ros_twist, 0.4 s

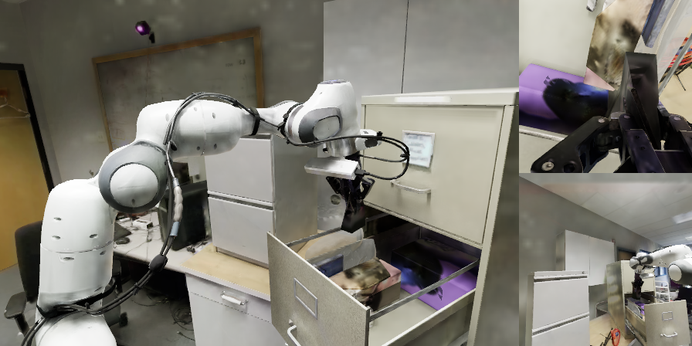R 606 -340 481, 27 -9 -96, 25 97 -2, 23. Camera -168 -547 789, 80 54 -26, 54 -84 -5

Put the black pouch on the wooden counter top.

twist: {linear: {x: 0.062, y: 0.128, z: 0.014}, angular: {x: 0.00, y: 0.00, z: 0.27}}
gripper: {position: 0.000}
